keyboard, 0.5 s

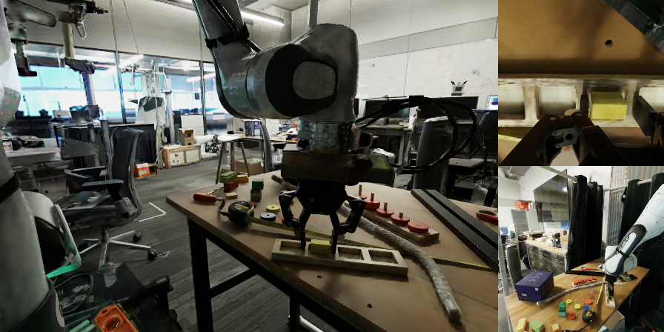R 117 235 418, -1 100 0, -97 -1 24, 42. Camera 259, 0 21 98, 100 2 0

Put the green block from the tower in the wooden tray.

> a1 r18 w5
